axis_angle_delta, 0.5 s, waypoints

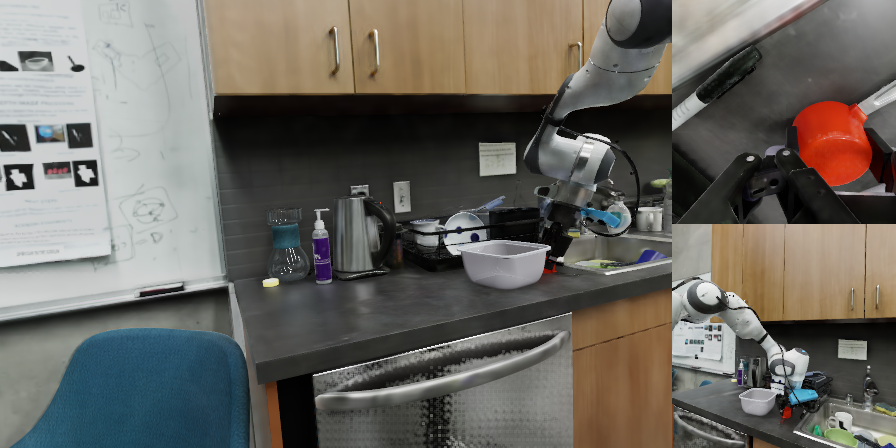R 591 -218 22, 20 28 -94, -82 58 0, 51. Camera -109 665 282, 92 -37 -11, -38 -92 -8

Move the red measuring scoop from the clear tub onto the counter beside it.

position: 0.0 0.0 0.0; gripper: 8.0
